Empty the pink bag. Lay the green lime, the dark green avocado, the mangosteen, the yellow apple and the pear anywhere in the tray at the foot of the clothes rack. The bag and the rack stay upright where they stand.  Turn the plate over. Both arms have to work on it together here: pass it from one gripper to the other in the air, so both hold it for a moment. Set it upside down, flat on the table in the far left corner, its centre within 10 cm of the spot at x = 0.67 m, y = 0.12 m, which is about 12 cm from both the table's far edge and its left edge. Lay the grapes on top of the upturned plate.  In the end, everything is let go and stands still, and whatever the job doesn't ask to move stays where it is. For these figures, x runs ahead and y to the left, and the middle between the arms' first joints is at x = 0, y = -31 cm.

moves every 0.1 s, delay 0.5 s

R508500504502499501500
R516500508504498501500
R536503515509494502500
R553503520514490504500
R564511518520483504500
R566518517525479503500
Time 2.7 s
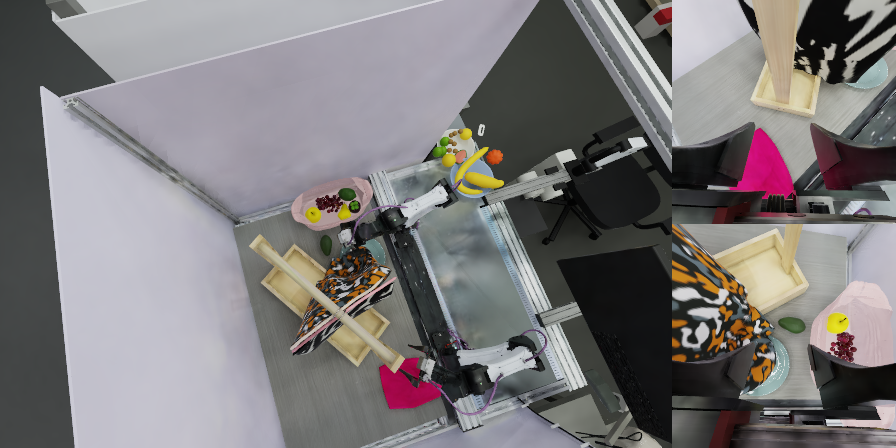C577 R507806302422558478467491594086 L564806192416538538543504590086

R557529513529476501495
R550536511532474500495
R539541509534474500479
R532540507534475503482
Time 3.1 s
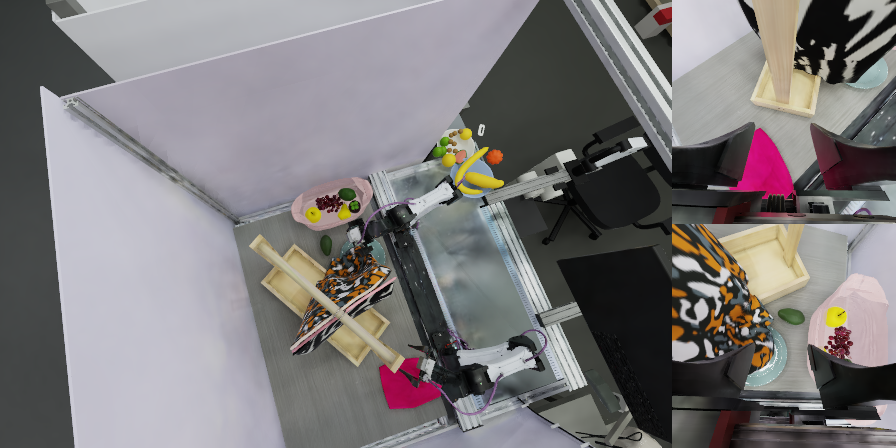C577 R518807305422557475460485591086 L564806192416538538543504590086

R525541503534476504472
R521543500533477506483
R518546498534479506473
R517547497533480506484
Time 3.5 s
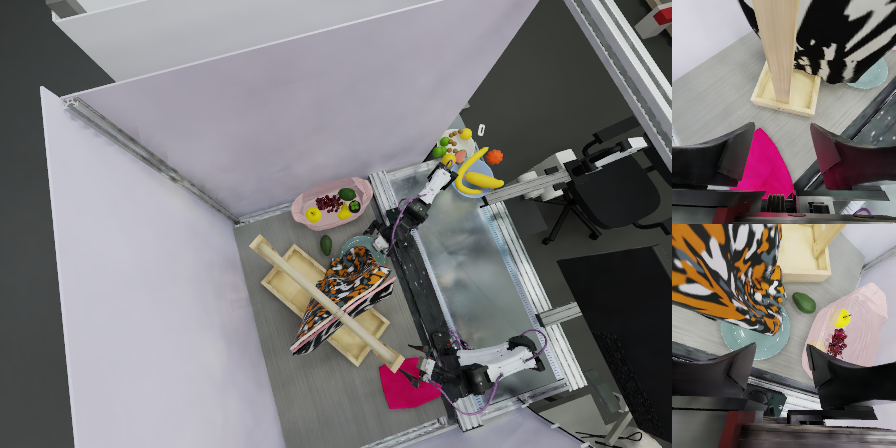C577 R537814303430562464435466568079 L564806192416538538543504590086

R518545497532480506485
R518543496530481505495
R514532495521485505500
R510523494514489504500
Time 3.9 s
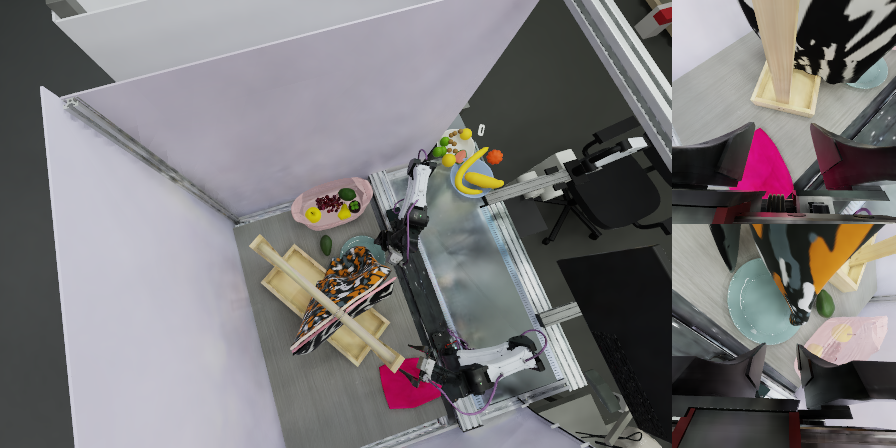C577 R548828300442574464418450529047 L564806192416538538543504590086

R505510495505495502500
R502502495
R500499497
hold
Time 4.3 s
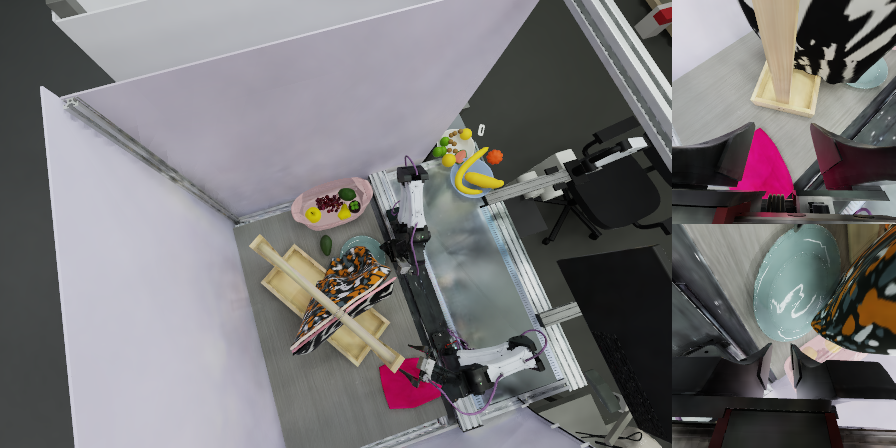C577 R556845300448584482417446486030 L564806192416538538543504590086

hold
hold
hold
R499499501500499500500
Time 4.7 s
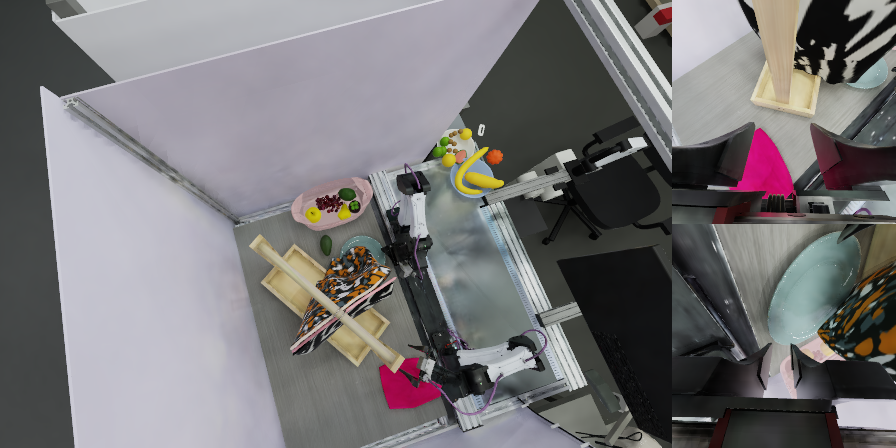C577 R558849299448585487419447475030 L564806192416538538543504590086

R500499502501498499500
R500499504502496496500
R501499506503493494500
R502504507504493493500
R502511509505492493500
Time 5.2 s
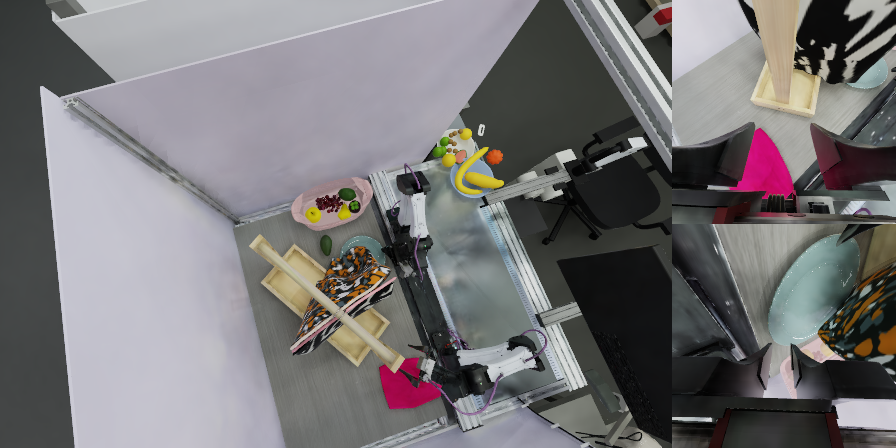C577 R558849298448585486419447475030 L564806192416538538543504590086

R500521509506494495500
R499527506505495496500
R497528499502496497500
R495528493500497498500
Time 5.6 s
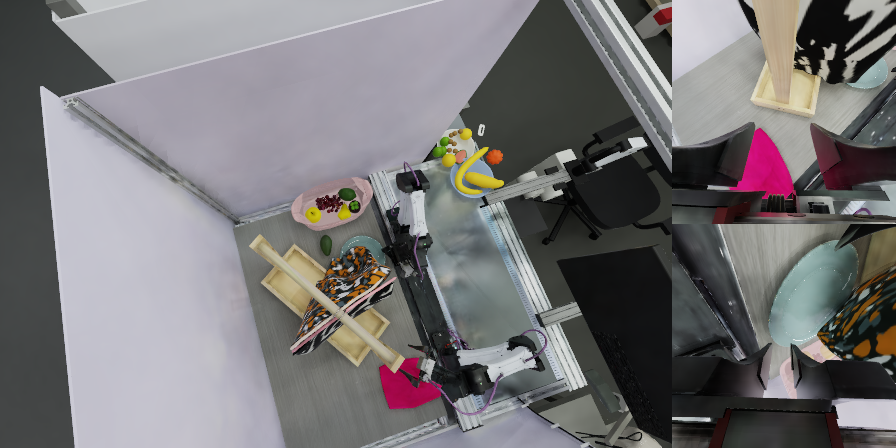C577 R559849298451586483418449474030 L564806192416538538543504590086

R493524490498497498500
R493520489498497498500
R496512488497497498500
R498506489497497499500
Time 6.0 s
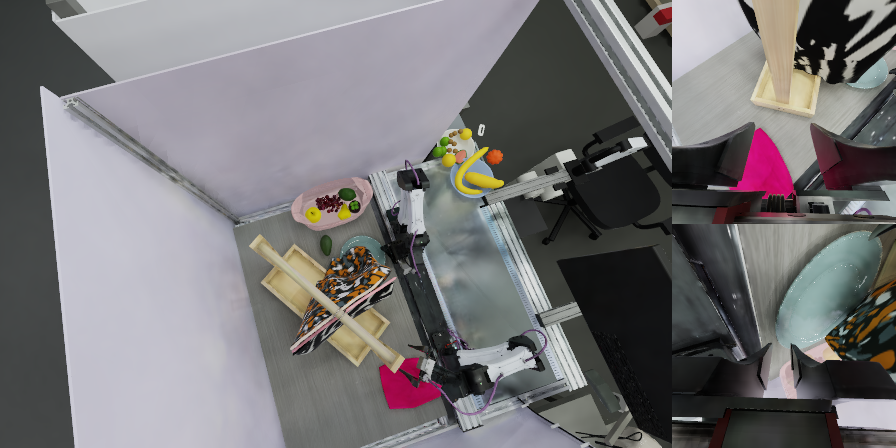C577 R558854301455588486417453468030 L564806192416538538543504590086

R501504491497497498500
R502504493497498498500
R502504495498498497500
R502505496499498497500
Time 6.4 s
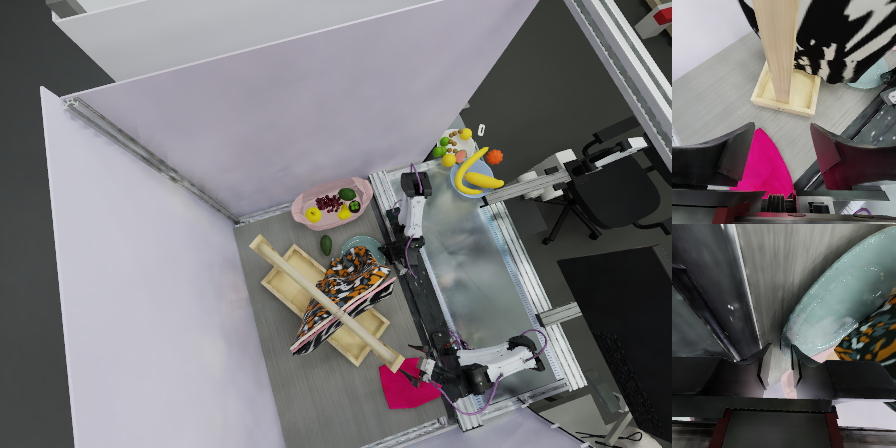C577 R556862302456589488417455467030 L564806192416538538543504590086

R502505496499499497470
R502504497499499498470
R503504499499499497480
R505505500499499496481
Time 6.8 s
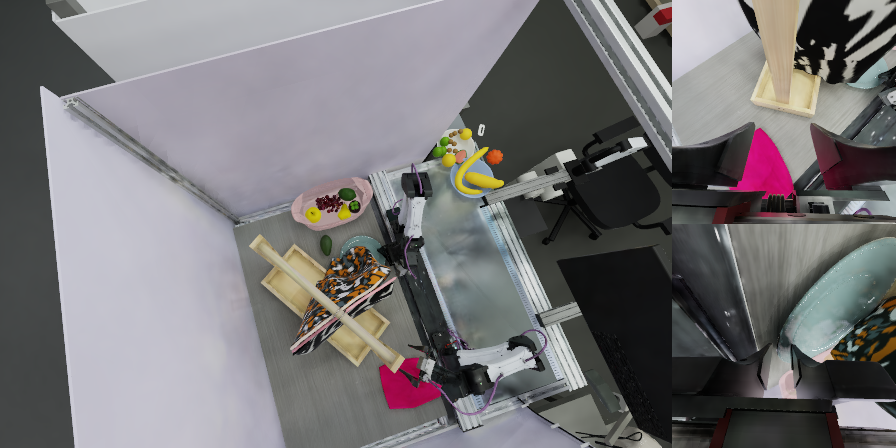C577 R555862300455588486418453467030 L564806192416538538543504590086

R505506500500499496481
R505506501500499496481
R505506501501499496490
R505506501500499496490
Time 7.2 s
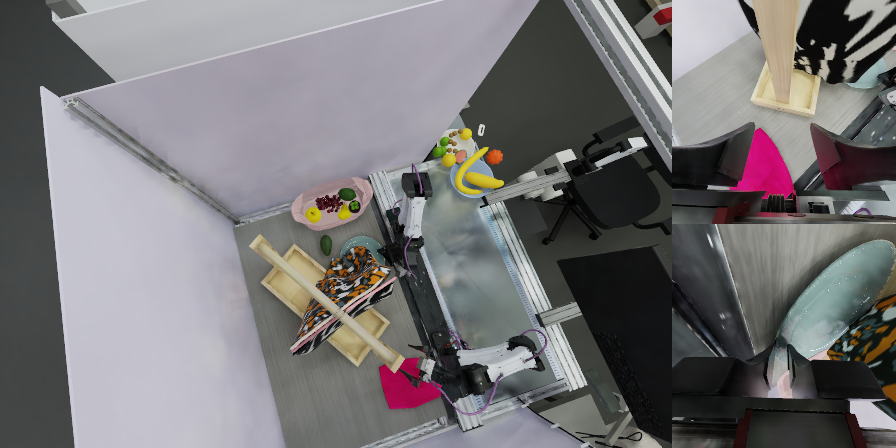C577 R554861299454587485419451467019 L564806192416538538543504590086

R505506501500499496490
R505506501500499496490
R505506501501499496490
R505506501501499496490
R505506501501499496490
R505505500500499496490
R503502500500499496490 L504499508498504500500
R501499499500499496490 L508499515496507499500
R497491499501499496490 L518497531492515499500
R494483498501499496490 L526493542489522499500
R493474497501499496490 L533488546487526500500
R493468496502498497490 L535487543486526501500
R493466497503497498483 L536491537486525500491
R492466499504496498485 L536493534486525500491
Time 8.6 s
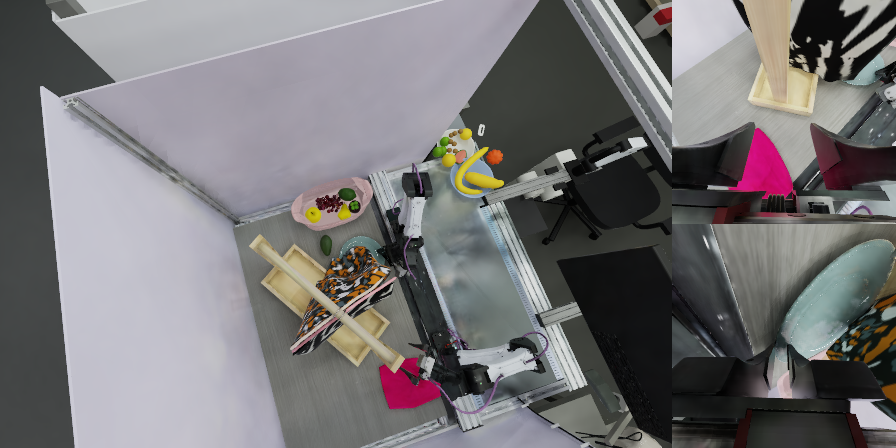C577 R554861299454587484419451468019 L565807195418540542547505588086

R493463501504496498487 L534493530486524501485
R494459502504497499488 L533494530486525501490
R503452505504497499489 L534495530486525501484
R510448509505497499491 L534494529486524502490
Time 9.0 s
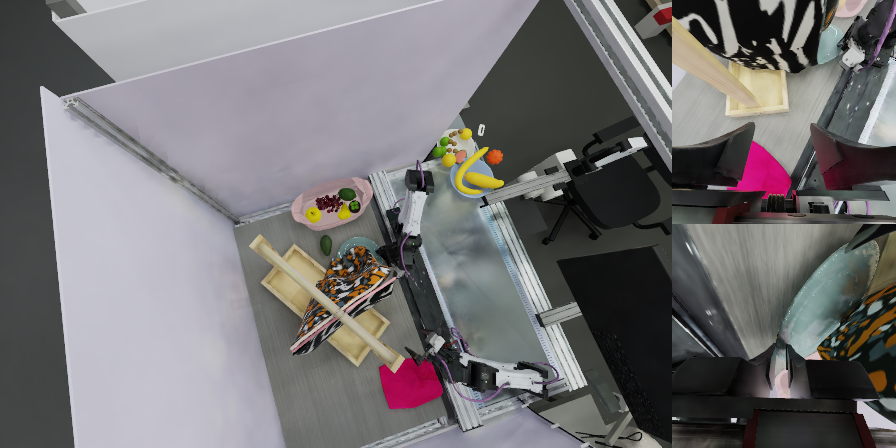C577 R551855297455588483417452471015 L576805211436547561573513567085

R521444514504496498492 L527493523489519503493
R529442516503495497493 L519493516492513504500
R539441517500491492495 L506493506496504503500
R544440519498488488500 L500492501499500503500
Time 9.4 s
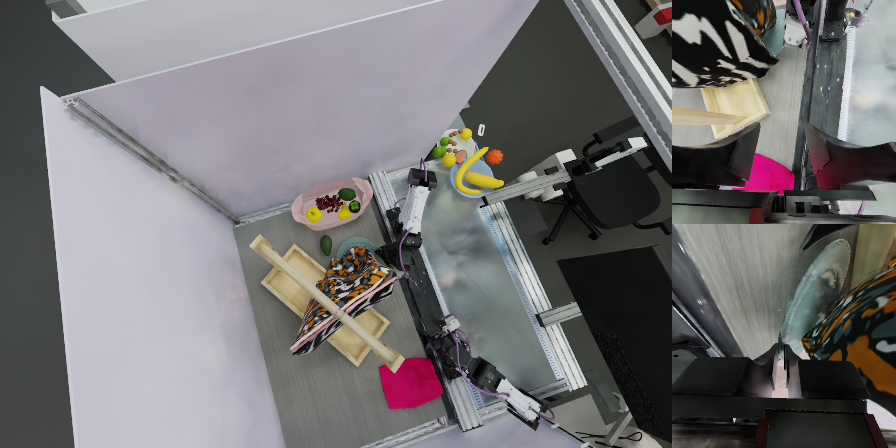C577 R548845295456588482417453470009 L589804224459556572591520537068

R551444517496485481500 L498491500501498502500
R555448513494484475500 L498491500502499502500
R554461496489487473500 L499490501
R552474481485490472498 L499490501
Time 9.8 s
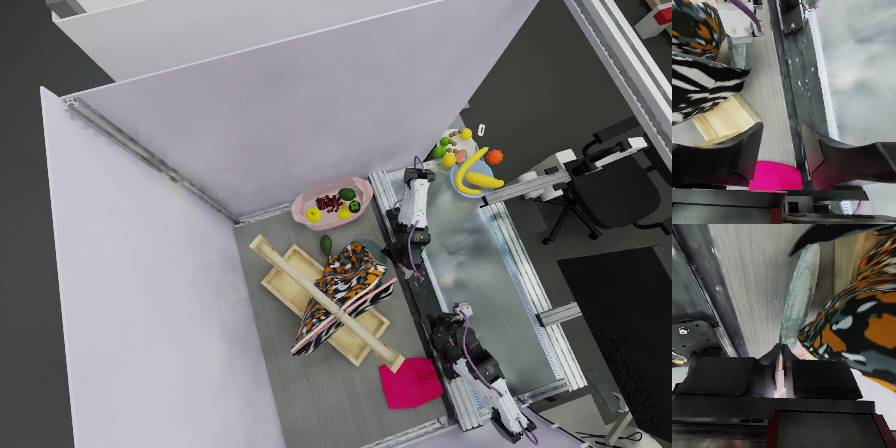C577 R555829293460589478418455464004 L599805232477565572597523510060

R544488459478495475498 L499491501
R538491439469500478498 L499494501
R529491435468502482498 L500498500
R521487440471503486498
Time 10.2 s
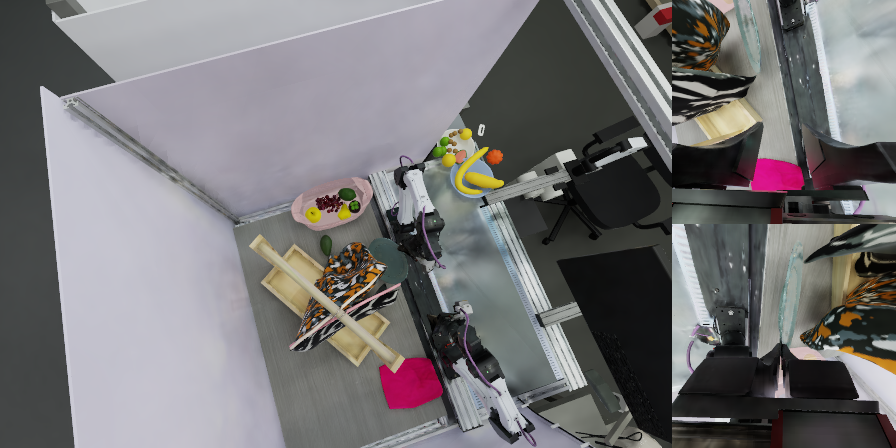C577 R571812293483592465419467452003 L599805232476567571596525509060

R514481455477502490498
R509479468482502493498
R505481479487502495498
R502484485490502497498
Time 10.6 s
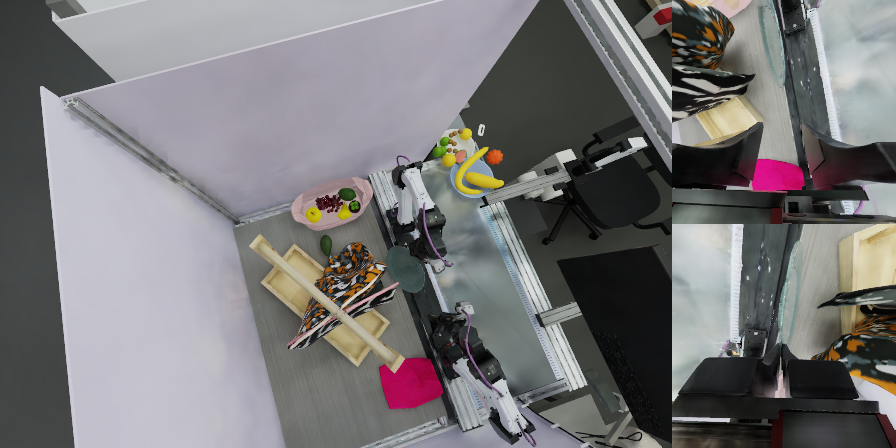C577 R583812285504588452415478452003 L599803232475565572596526510060

R501486488491502498498
R501487489492502498498
R501488490493501498498
R501490493494501498498
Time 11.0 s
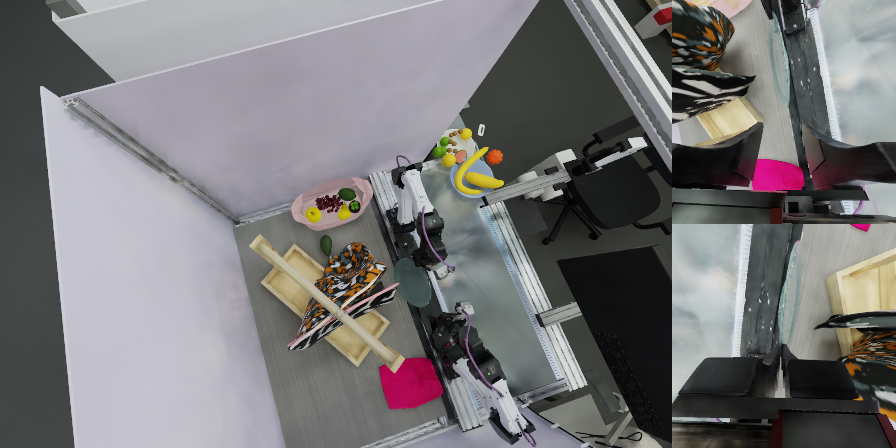C577 R587812275511579440413478455003 L599803232475565572596526510060

R500492496496500499498
R500494498
R500497499
hold
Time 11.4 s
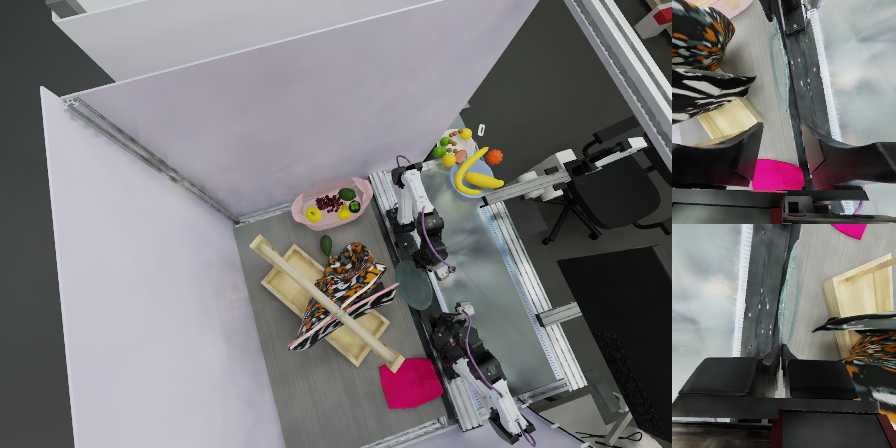C577 R587810273511577437413478457003 L599803232475565572596526510060

hold
hold
hold
hold
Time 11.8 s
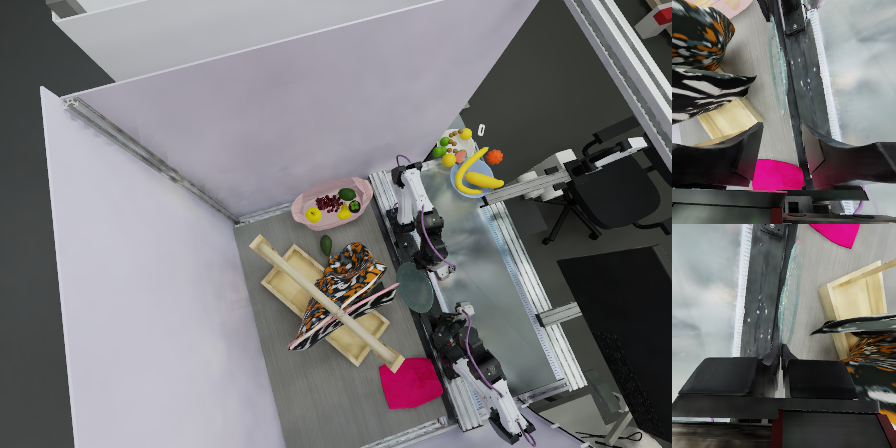C577 R587808272511574434412477459003 L599803232475565572596526510060

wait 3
L498506503502500501500
L496513506504501502500
L493521513505501502500
L491527520505502502500
L489523527505502502500
L488519531504502502500
L489516530503502502500
L490514527503501501500
